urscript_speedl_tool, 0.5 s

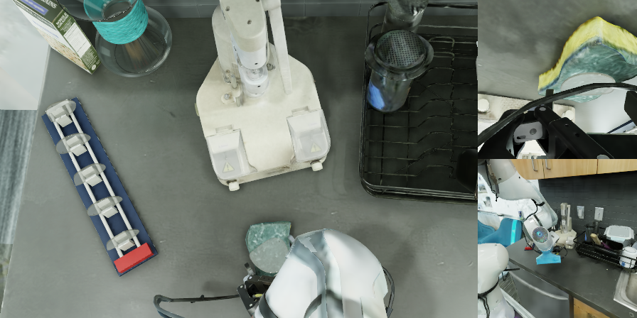R -37 846 121, -35 74 57, -85 0 -52, 75. Camera 888, -10 95 31, 99 10 0

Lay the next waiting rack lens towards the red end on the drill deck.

speedl(in_tool([-0.061, 0.008, -0.053, -0.02, 0.01, 0.16]), a=5)
rq_move(6)
